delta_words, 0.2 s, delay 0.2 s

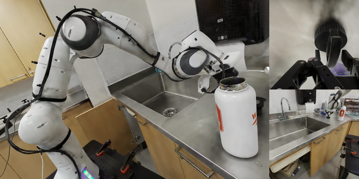R 361 340 476, 43 88 -21, 42 2 91, 44. Camera 400, -10 31 95, 95 32 0

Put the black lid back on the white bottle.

R right 10 down 2 away 1 tipright 2 close 41
